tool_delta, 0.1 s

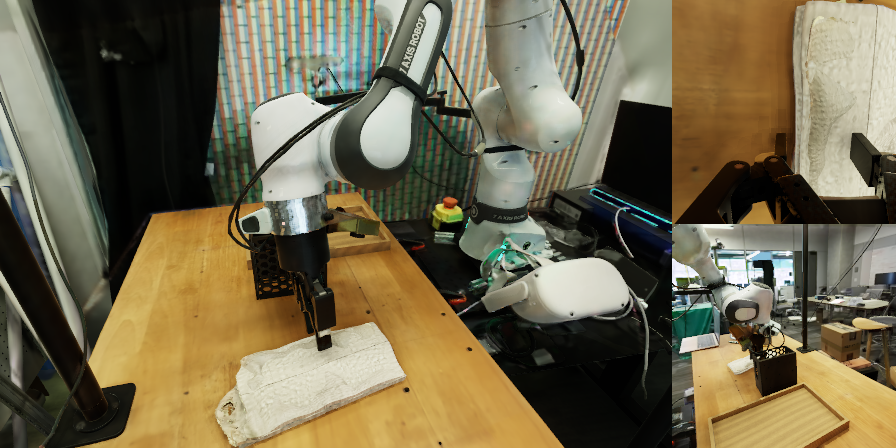R -27 401 382, 15 95 -28, 37 -31 -88, 49. Camera 434, 0 48 88, 100 0 0

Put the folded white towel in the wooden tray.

R493495514502498496499
